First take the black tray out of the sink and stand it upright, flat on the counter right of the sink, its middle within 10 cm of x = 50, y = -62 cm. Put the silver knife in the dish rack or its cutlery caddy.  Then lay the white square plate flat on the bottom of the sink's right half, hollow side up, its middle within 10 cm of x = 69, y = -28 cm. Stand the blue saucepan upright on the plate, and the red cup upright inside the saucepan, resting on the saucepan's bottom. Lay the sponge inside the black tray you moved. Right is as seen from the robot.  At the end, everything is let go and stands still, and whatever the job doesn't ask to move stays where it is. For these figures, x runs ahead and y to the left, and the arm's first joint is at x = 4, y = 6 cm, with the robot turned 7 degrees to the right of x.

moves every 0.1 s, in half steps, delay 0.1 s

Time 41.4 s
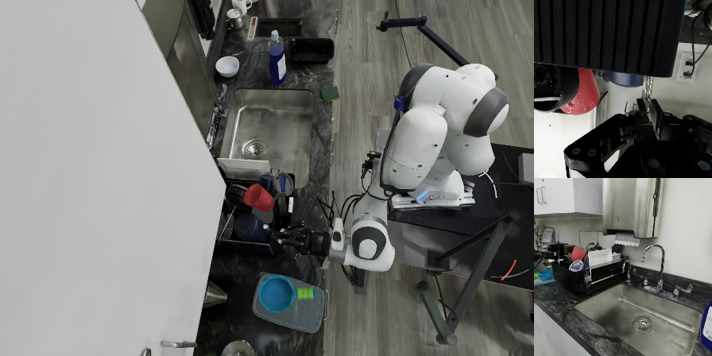C562 R479743327403503525475507403012e586645370

R506522504
R506522504
R508522504
R508522502
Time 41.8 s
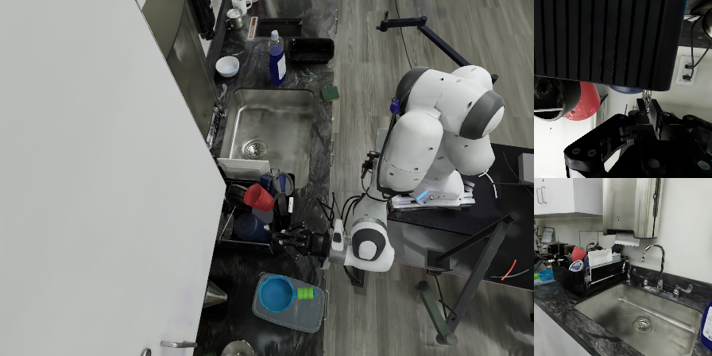C562 R479746327403504525475507403012e584647369

R508522502
R508522502
R506522502
R506524504e474516504
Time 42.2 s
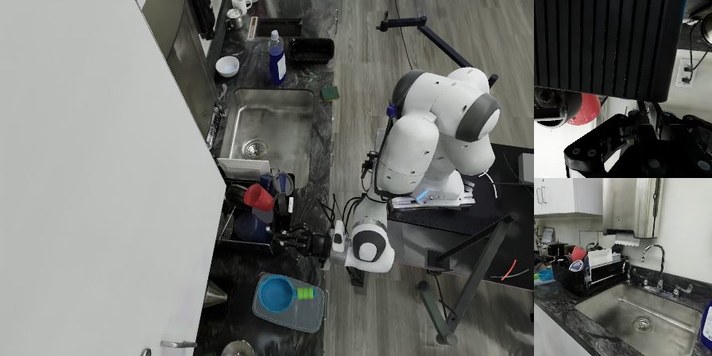C562 R480749327403504525475507403012e582648368

R506522504e474516504
R506518504
R504512504
R502508504
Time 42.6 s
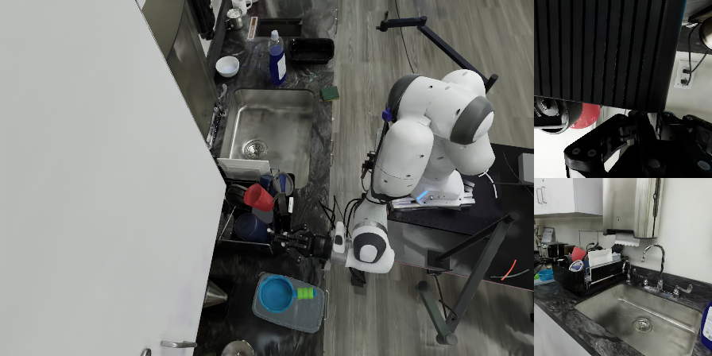C562 R480751327403503525475508403012e580650368

R502508504
R502508504
R502508506
R502508506
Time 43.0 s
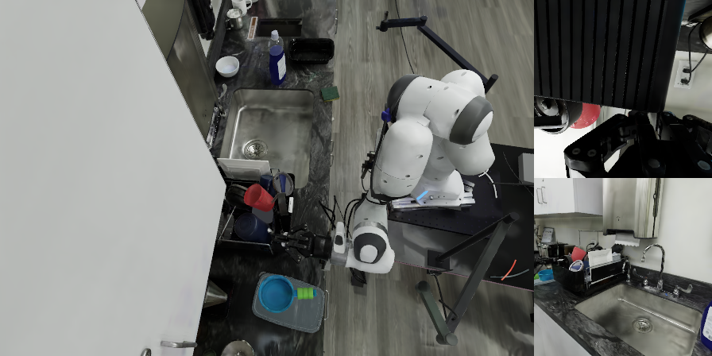C562 R481751327403502525475508403012e580650368

R502506506
R502506506
R502506504
R502506504
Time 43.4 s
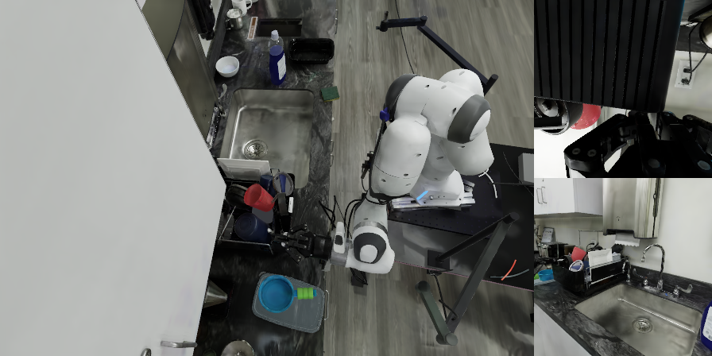C562 R481751327403503525475507403012e579650369

R502506504
R502506504
R502506504
R502506504
R502506504
R502506504
R502506504502500500517
R502506504502500500517
R502506504502500498517
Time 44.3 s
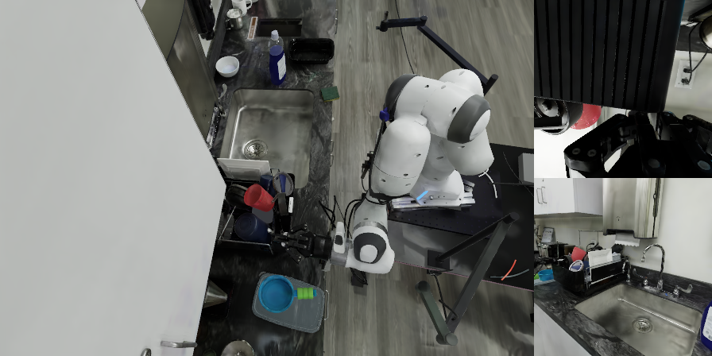C562 R481751327403502525475507403016e579650369

R500508498500500498507
R500508494
R500508496
R500508496
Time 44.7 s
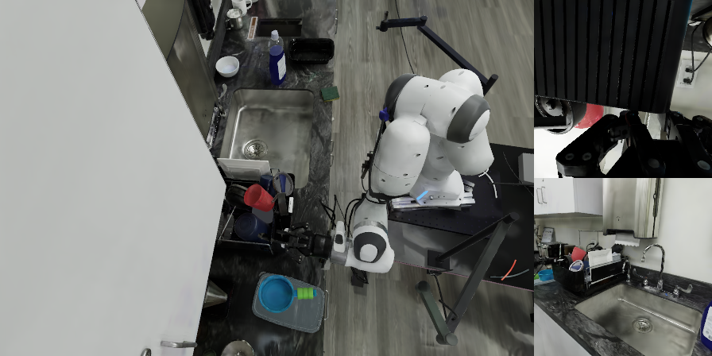C562 R481751328403502526474507404029e579650369

R500508496
R500508496
R500508496
R500508496
R528498489
R554488481
R556486481
